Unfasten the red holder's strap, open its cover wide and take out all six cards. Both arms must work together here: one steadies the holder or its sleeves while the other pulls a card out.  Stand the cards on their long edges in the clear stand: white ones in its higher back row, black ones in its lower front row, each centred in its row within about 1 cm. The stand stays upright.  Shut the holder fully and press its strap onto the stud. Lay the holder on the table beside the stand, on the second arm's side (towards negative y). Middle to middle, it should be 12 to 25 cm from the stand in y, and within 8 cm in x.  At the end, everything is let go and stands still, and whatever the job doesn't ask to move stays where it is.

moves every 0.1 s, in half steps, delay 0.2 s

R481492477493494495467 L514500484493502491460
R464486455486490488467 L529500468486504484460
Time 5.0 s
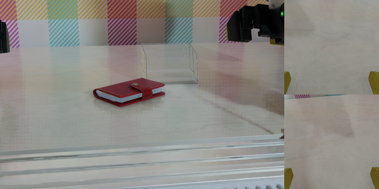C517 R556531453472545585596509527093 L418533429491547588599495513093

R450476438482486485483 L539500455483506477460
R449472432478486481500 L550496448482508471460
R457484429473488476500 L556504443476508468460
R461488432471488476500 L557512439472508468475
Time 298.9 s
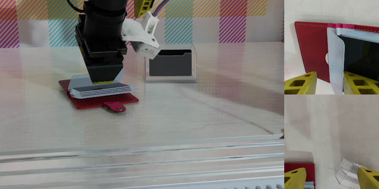C517 R489523448493597523589496545061 L479537410482588543534547418030

L504478515
L507480509
L508482503
L510482503
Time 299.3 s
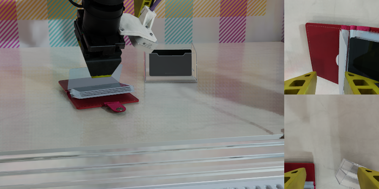C517 R489523448493597523589496545061 L478536412482588544534547419030

L510484503
L510484503
L508486501
L504492499
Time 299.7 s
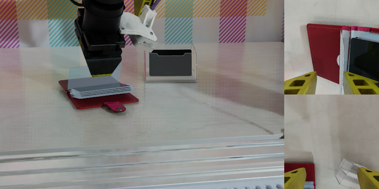C517 R489523448493597523589496545061 L479535413483588544534548419030

L501496496
L501498496
L502496498
L504496499
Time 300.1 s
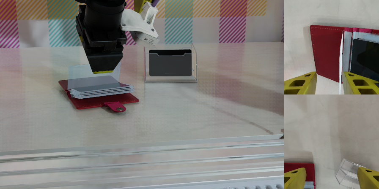C517 R489523448493597523589496545061 L479534413482588544533547418030

L504496501
L504496501
L502496500
L502496500
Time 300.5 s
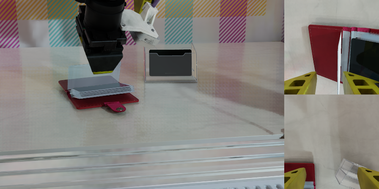C517 R489523448493597523589496545061 L479534412483589543533546418030

L502496502
L502496502
L502496502
L502496502
L502496502
L502496502
L502496502
L502496502
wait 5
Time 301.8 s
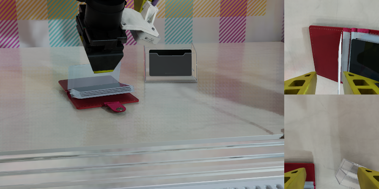C517 R489523448493597523589496545061 L479534413483589543533546418030

hold
L495498509
L491496519
L486498528
L485504532
L486514530
L492522531
